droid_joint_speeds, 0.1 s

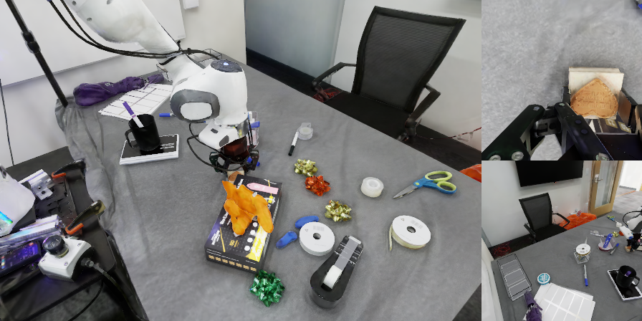R joints -12 41 -11 -110 12 150 92, 567 -240 21, -1 -1 -100, 82 -57 0, 51. Camera 268 -735 604, 40 63 -67, 81 -58 -5

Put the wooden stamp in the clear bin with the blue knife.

[0.18, -0.31, -0.10, -0.08, -0.18, -0.17, 0.02, 0.87]
